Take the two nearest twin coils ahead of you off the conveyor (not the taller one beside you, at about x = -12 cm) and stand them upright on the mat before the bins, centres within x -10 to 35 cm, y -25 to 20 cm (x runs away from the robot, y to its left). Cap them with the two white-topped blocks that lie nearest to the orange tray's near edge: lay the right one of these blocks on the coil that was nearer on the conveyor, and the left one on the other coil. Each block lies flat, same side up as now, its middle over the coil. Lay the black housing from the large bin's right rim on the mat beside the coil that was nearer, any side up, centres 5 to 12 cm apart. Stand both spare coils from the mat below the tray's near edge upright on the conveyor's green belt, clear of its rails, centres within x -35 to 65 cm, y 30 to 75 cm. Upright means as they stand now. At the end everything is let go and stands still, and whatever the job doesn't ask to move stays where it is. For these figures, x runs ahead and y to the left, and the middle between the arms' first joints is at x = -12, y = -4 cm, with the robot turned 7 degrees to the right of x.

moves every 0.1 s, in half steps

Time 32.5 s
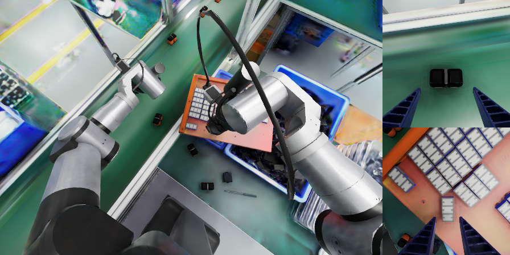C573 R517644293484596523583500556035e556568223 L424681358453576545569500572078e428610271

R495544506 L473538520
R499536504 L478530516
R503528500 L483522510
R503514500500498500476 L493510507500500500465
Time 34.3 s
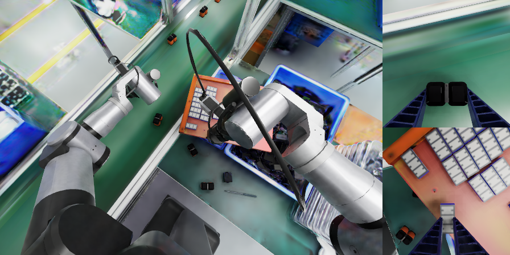C573 R516644285481596521574500568016e565568221 L425681353459577549577500564055e420610266

R485482408503456502500 L551468419502538501490
R485492388502446501500 L559466397502546501490
R486524386499444502500 L564468394500548500490
R490546391499446502500 L563470395500548500490e436484434
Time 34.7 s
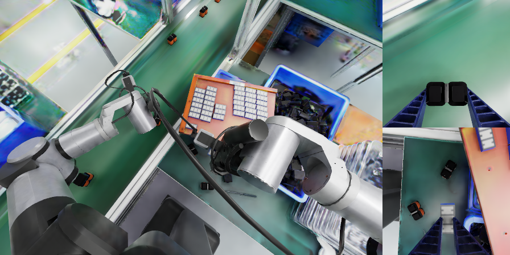C573 R513646264473595513543500590016e578569214 L438674332477577560594501535055e403606254

R496566396498450499500 L564478394500548500490e446486434
R495574400500452497500 L566484392500548497490
R498576407498456496500 L562492397500546500490
R498572414498460496500 L559500402500544500490
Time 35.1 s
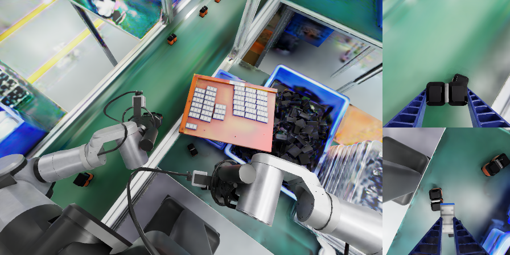C573 R513661244472596503509500600016e583577210 L451672311499576565600500501055e394603243

R500556448498476499500e508542486 L544504426498532499490
R500544476498490499500e503540490 L526504450500520500490e491502471
R499520494 L512500479502510501490e497508480
R501504498 L504502491
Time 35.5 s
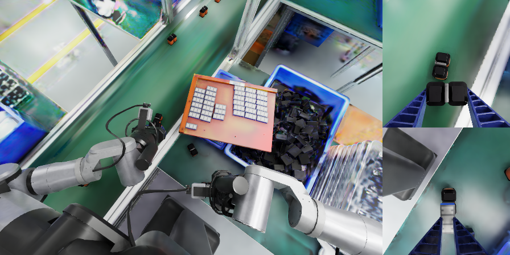C573 R513668239472596500501500600016e584583208 L456672302507577564599500488055e392602238

hold
hold
L500496503
L500496503
hold
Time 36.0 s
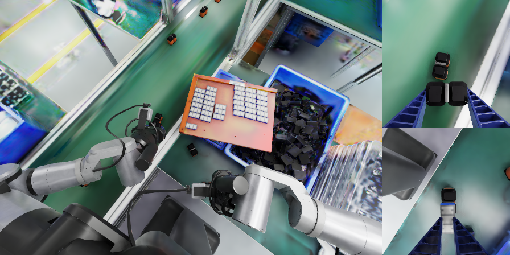C573 R513668239473596500501500600016e584583208 L456672302507576564599500489055e392602237

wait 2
R496514502
R490528503
R486542499
R486546499
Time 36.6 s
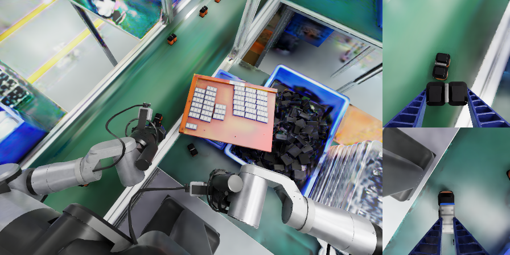C573 R511674240473596501502500600016e582586209 L456672302507576564599500488055e392602237

R492538497
R495528496
R497514498500498500519 L510504483500508500490
R498506496499498502519 L522506466500514500490
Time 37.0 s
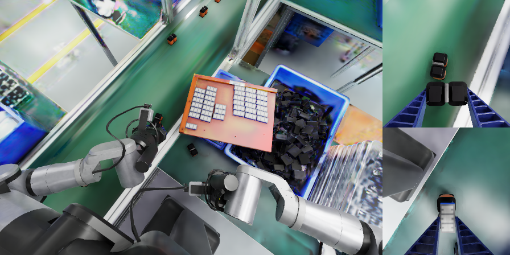C573 R511678240473596500501500600028e580589209 L458672301510576564599501485055e391602237

R497502498499500502511 L538514434498526499490
L552518411498538499490
R504480498500504500500 L557524393497542500490
R511460498500506500500 L560524390497544500490e496510450
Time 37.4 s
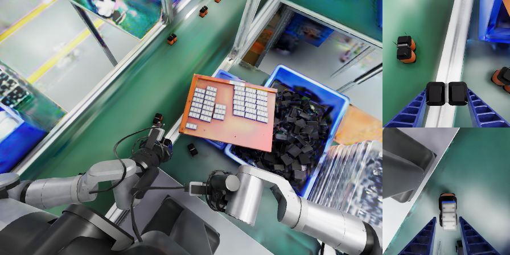C573 R511676239473596500503501600034e583588207 L469675283527576560590501457055e390601231

R550452502502526504500 L560526390496542499490e498512452
R585454502502546504500e576484432 L555526397496538499490
R602454499502554504500e578486416 L534538436497524500490
R600450498503556507500 L513548472498508499490
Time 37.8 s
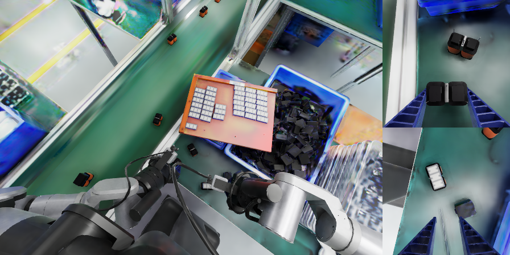C573 R530666240472595511537500593034e596582195 L478682267540576551579500438055e390604225

R606448500504556505500 L501542491
R602446499504556505500 L499530494
R602444499504556505500 L501516498500500500520
R603444500504556505500 L501506498500500500520
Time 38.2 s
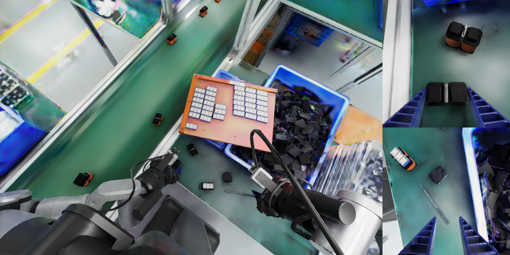C573 R553654240477594524573500569034e606574176 L478686266540576551578501438066e391606223

R602446502505554504540e522472418 L501502498498500499513
R598450501506552502540e515476427
R570464499503540502531 L495484494e493490485
R547476500503526502512 L489468487e487480481
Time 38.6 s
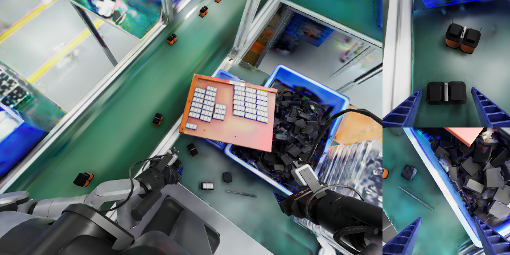C573 R571645241485593534591500541078e609568164 L478684266540576551578500438073e390604223

R522490501502512501500 L504452501501514498500
R506498499 L520442520505530496500
L545462537509540491500
L557494544507544490500
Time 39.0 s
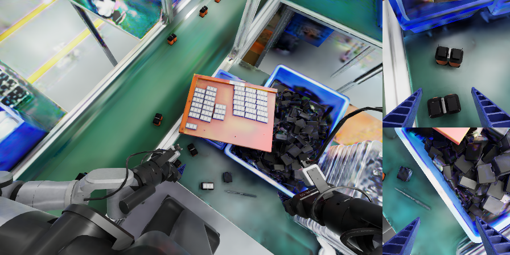C573 R573645241486593535593500537080e610567162 L484676269555573542562499421073e388595234

L544510539506532495505
L530512527504522498505
L514510508500510500500
L501504506e501506496
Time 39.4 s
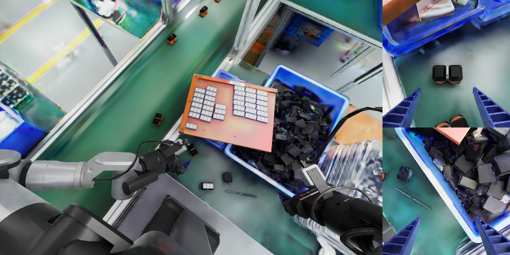C573 R572645240486593535593500538080e610567162 L490678274561571536550500414078e391594244

Le498506489
hold
hold
hold
L511514505
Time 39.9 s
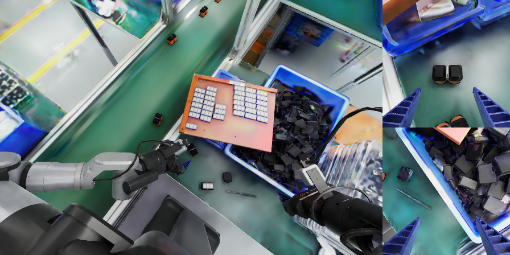C573 R572645240486593535593500538080e610567162 L490678274561571536551500414078e391596243

L523528512500502500500
L530532519
L530534519
L525526516
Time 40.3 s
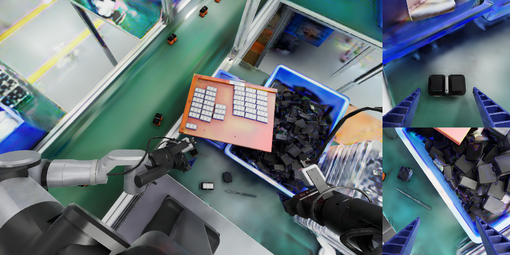C573 R572645240486593535593500538080e610567162 L496685277561571535550500413078e395603245

L519520511
L510512507500502500466
L503504502500502500466
L499500502500500500479
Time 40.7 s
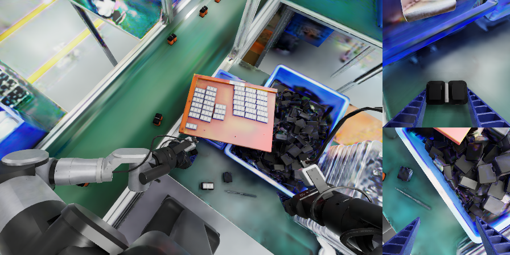C573 R572645240486593535593500538080e610567162 L498687278562571535549500413055e397605246

L500500500500500500489
L500500500500500500489
L500500500500500500489
L493480500
L486460499501500498490
L452442512508504489490e451432472
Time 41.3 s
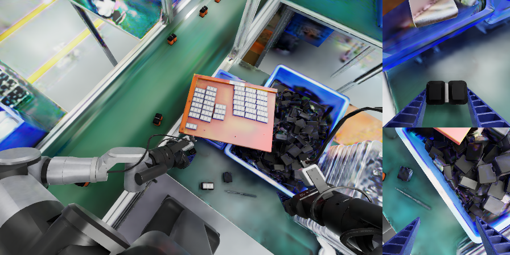C573 R572645240486593535593500538080e610567162 L495681279564569535549500413055e394599246

L416436524511508481490e434404445
L382468531504512491490
L371492535502518501490
L366510542500520510490
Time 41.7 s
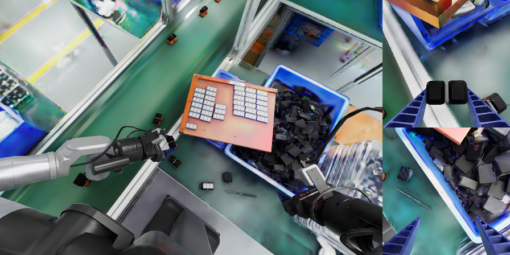C573 R572645240486593535593500538080e610567162 L472674285572563529537500407055e385580241

L369520538496522512490
L376524539496522512490
L379526538498520513490
L421532527500512510490e515500533
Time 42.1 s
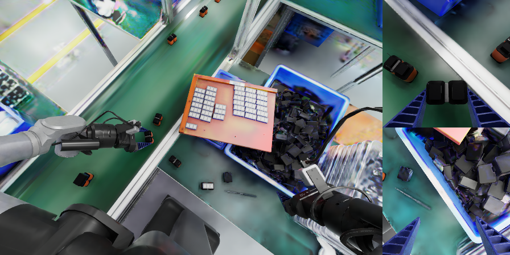C573 R572645240486593535593500538080e610567162 L448679291570570516523500403055e387572247

L461538516501504506490e511518523
L489522502
L498506503
hold
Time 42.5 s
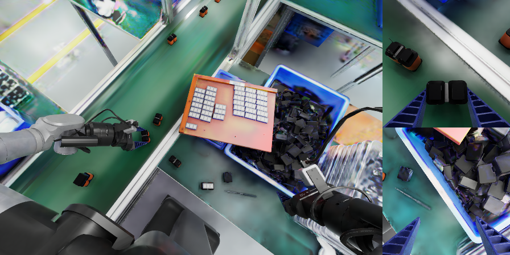C573 R572645240486593535593500538080e610567162 L445683293569571515521500402055e388574250

hold
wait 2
L500508500
L500516500
L500518500
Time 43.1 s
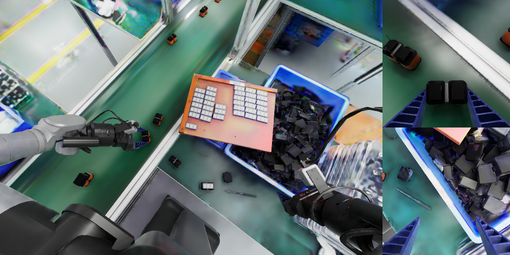C573 R572645240486593535593500538080e610567162 L445685292569571515521500402055e388576249

L500518500
L500510500500500500520
L500502500500500500520
L502500501500500500513
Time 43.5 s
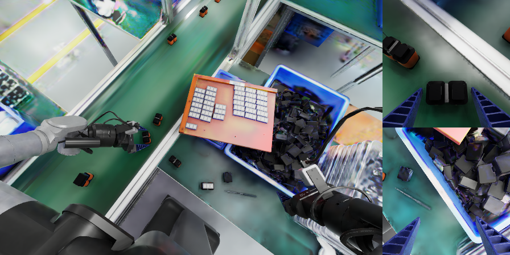C573 R572645240486593535593500538080e610567162 L445687292569571515521500402073e388578249

hold
hold
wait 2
L487480498
L476458495
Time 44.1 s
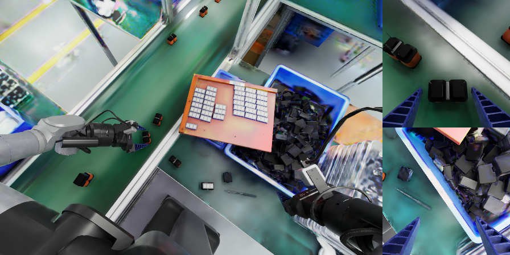C573 R572645240486593535593500538080e610567162 L444684293569571515521500402073e389574250

L508428496497508510500
L529414504499510519500
L546436494496512512500
L538468475492510511460
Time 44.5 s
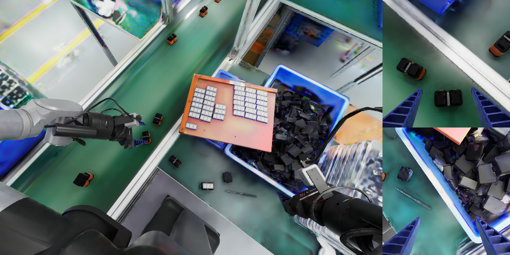C573 R572645240486593535593500538080e610567162 L449670293563577510515500401066e394555257

L537466490495508511460
L532466501500508510475
L539458501500510510494
L542450503499510514500
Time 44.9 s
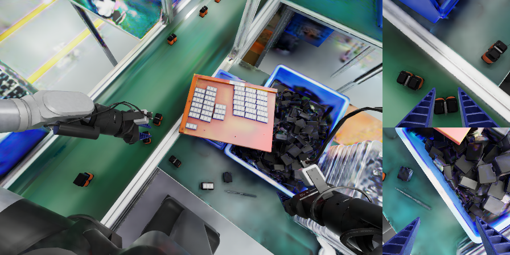C573 R572645240486593535593500538080e610567162 L455663292556583505510499401034e396550257

L554442500499514514500
L549444503501514516500
L564426507501518523500
L546446504501512516500
